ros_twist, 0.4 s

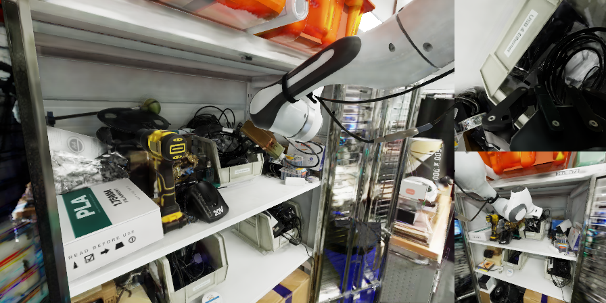R 832 44 130, 73 14 -67, 41 69 60, 25. Camera 167 443 286, 87 -45 -21, -45 -89 3

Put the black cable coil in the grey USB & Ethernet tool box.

twist: {linear: {x: 0.000, y: 0.000, z: 0.001}, angular: {x: 0.00, y: 0.00, z: 0.00}}
gripper: {position: 0.000}
